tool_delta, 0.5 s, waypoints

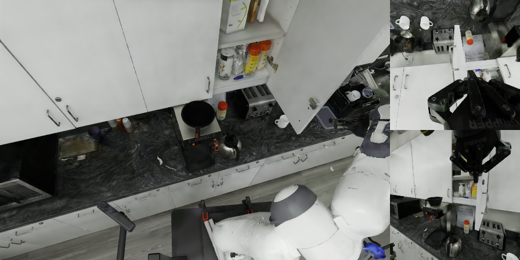R 591 723 519, -28 65 71, -95 -11 -28, 0. Camera 1412, 0 84 55, 100 0 0

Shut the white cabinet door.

R483460509492502481499
